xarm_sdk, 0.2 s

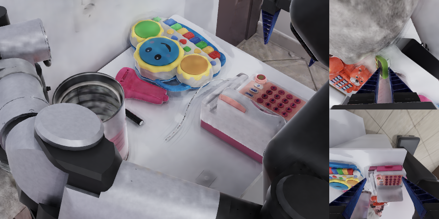R 265 -271 112, -1 26 -96, -100 -4 0, 103. L 478 229 45, -3 6 -100, 83 -56 -6, 26. Camera -75 510 877, 43 -49 -76, -75 -66 0
right.set_servo_cartesian([265.5, -271.4, 111.9, 180.0, 15.3, -87.9])
right.set_gripper_position(850)
left.set_servo_cartesian([478.0, 229.3, 45.0, -176.5, -1.9, 55.8])
left.set_gripper_position(215)

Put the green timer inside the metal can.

right.set_servo_cartesian([265.5, -271.5, 111.9, 180.1, 15.3, -87.9])
left.set_servo_cartesian([477.8, 228.5, 46.1, -176.5, -1.9, 55.3])
left.set_gripper_position(0)
